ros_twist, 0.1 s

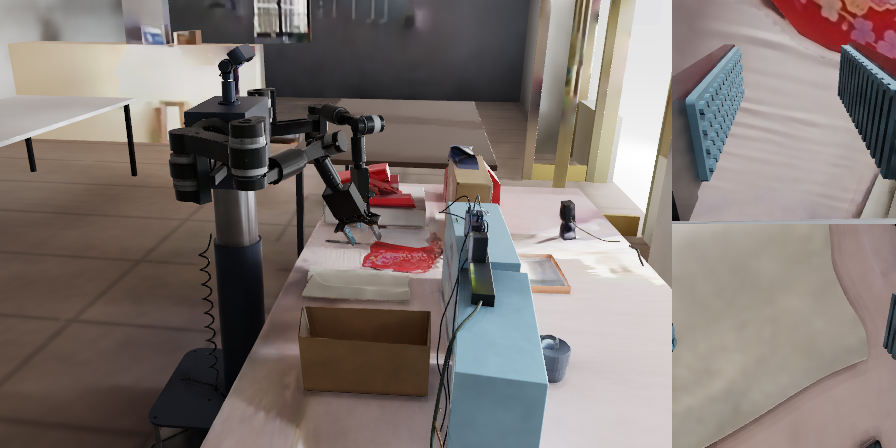R 431 -94 161, 42 25 -87, 89 -32 34, 81. L 399 178 111, 7 -10 -99, 35 -93 12, 41. Camera 522 -1835 852, -10 93 -34, 99 11 0

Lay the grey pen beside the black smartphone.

right_twist: {linear: {x: 0.000, y: 0.000, z: 0.000}, angular: {x: 0.00, y: 0.00, z: 0.00}}
right_gripper: {position: 0.084}
left_twist: {linear: {x: -0.024, y: 0.046, z: -0.024}, angular: {x: 0.02, y: 0.01, z: -0.28}}
left_gripper: {position: 0.042}
